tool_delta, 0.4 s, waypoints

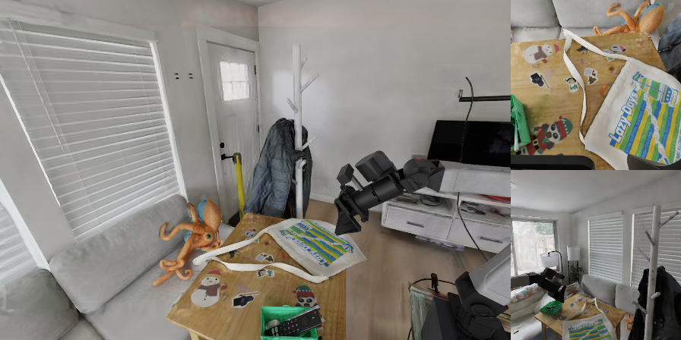R 238 398 522, -66 66 36, 49 2 87, 74. Camera 621, -2 36 93, 100 6 0

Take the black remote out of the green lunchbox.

R489453519507485487478
